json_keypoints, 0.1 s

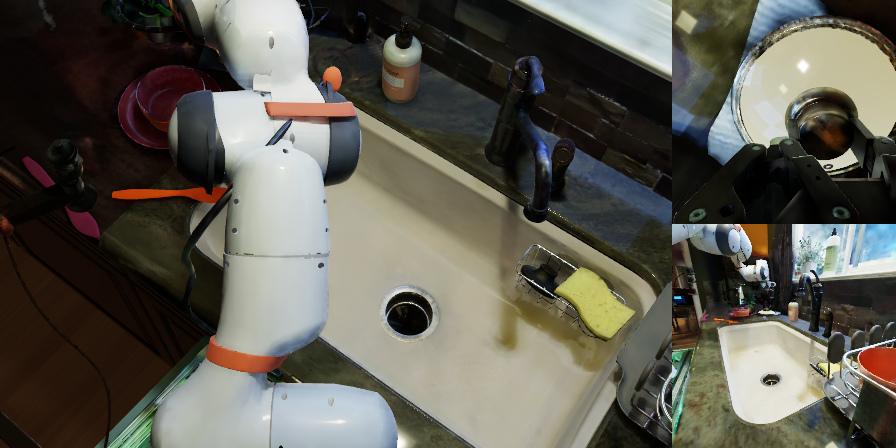R 556 607 55, 13 11 -99, -69 73 -1, 43. Camera -112 -182 1098, 38 32 -87, 65 -76 0
{"arm": {"points": [540.4, 594.1, 173.1, 577.4, 584.0, 55.1, 534.1, 629.7, 54.4]}}

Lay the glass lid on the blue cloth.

{"arm": {"points": [544.7, 596.2, 174.0, 567.8, 602.2, 55.8, 552.1, 618.7, 55.8]}}
